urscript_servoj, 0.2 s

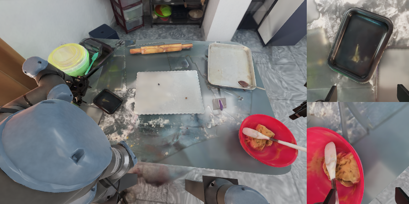R joints -120 -107 -96 -88 99 -72, 374 -604 148, -23 31 -92, 60 -70 -38, 87. L joints -45 -84 -129 -51 79 141, 422 440 139, 21 -7 -98, -97 11 -22, 87. Camera 70 4 773, 47 9 -88, 9 -99 -5
servoj([-2.0967, -1.8747, -1.6701, -1.5333, 1.7280, -1.2653]) # right
rq_move(1) # right
servoj([-0.7804, -1.4676, -2.2480, -0.8909, 1.3709, 2.4627]) # left
rq_move(1) # left

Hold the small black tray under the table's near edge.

servoj([-0.7830, -1.5554, -2.3013, -0.7890, 1.3943, 2.7392]) # left
